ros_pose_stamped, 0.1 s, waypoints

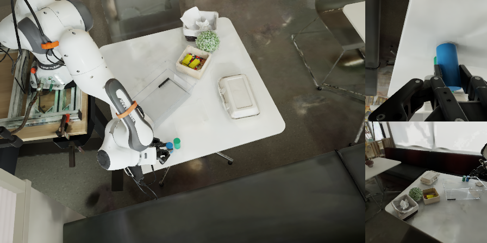R 469 -435 46, 62 33 -71, -46 89 1, 29. Camera 497 -901 1200, 4 45 -89, 99 -12 -2
pose: {position: {x: 0.4691, y: -0.4350, z: 0.0459}, orientation: {x: -0.217, y: 0.899, z: 0.095, w: 0.369}}
gripper: {position: 0.0292}

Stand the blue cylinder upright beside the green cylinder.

pose: {position: {x: 0.4685, y: -0.4358, z: 0.0463}, orientation: {x: -0.218, y: 0.898, z: 0.094, w: 0.371}}
gripper: {position: 0.0002}
